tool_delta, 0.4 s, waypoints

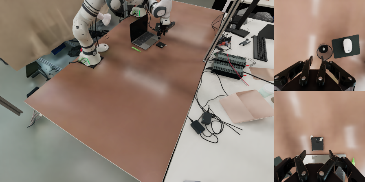R 245 775 1206, 0 100 0, -65 0 -76, 86. L 388 709 1781, 0 100 0, -42 0 -91, 36. Camera 878, -1 83 56, 100 2 0

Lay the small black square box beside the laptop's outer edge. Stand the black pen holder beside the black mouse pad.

R502497502500500500501 L500500500500500500499
